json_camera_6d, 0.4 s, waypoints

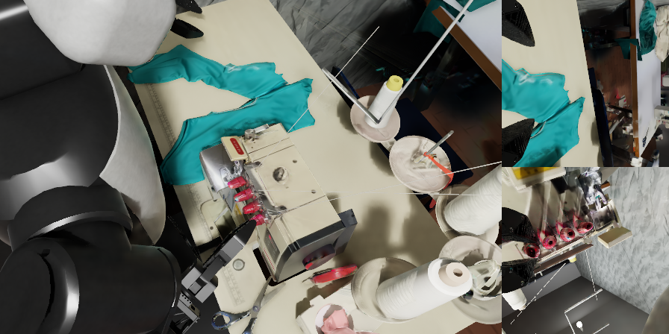R -1 109 693, 68 -72 13, 11 -7 -99, 20. L -124 -384 989, 82 23 52, 11 83 -54, 92. Camera 834, 0 -51 -86
{"right": {"position": [-0.001, 0.109, 0.693], "rotation": [-0.720, -0.693, -0.030, 0.112, -0.073, -0.991], "gripper": 0.020}, "left": {"position": [-0.124, -0.384, 0.989], "rotation": [0.560, -0.502, -0.659, 0.113, 0.834, -0.540], "gripper": 0.092}}

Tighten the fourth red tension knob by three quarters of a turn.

{"right": {"position": [-0.002, 0.109, 0.694], "rotation": [-0.667, -0.694, -0.270, 0.201, 0.181, -0.963], "gripper": 0.009}, "left": {"position": [-0.124, -0.384, 0.989], "rotation": [0.560, -0.502, -0.659, 0.113, 0.834, -0.540], "gripper": 0.092}}
